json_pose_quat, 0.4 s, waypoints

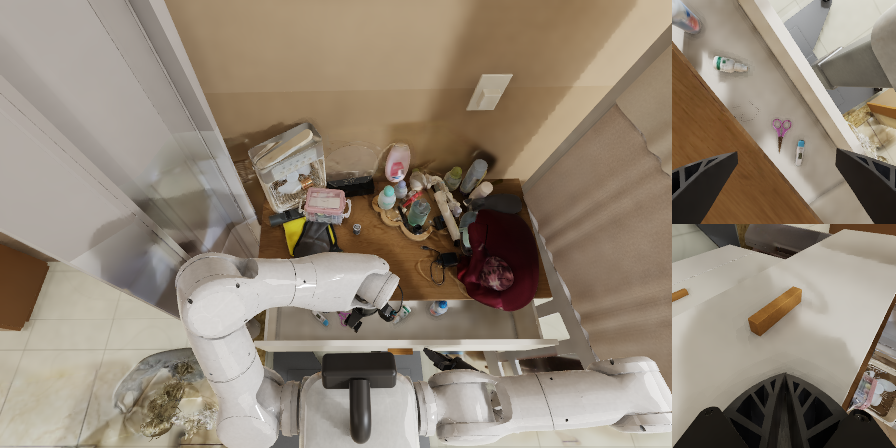R 133 -234 -56, 55 66 -51, 2 60 80, 0. L 223 -32 98, -5 0 -100, -82 58 4, 89. Camera 48 26 1031, 43 2 -90, 0 -100 -2
{"right": {"position": [0.133, -0.234, -0.056], "rotation": [0.255, 0.136, 0.858, 0.424], "gripper": 0.000}, "left": {"position": [0.223, -0.032, 0.098], "rotation": [0.020, 0.460, -0.887, -0.012], "gripper": 0.089}}

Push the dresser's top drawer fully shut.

{"right": {"position": [0.199, -0.236, -0.054], "rotation": [0.263, 0.133, 0.857, 0.423]}, "left": {"position": [0.225, -0.031, 0.102], "rotation": [0.021, 0.461, -0.887, -0.009], "gripper": 0.090}}
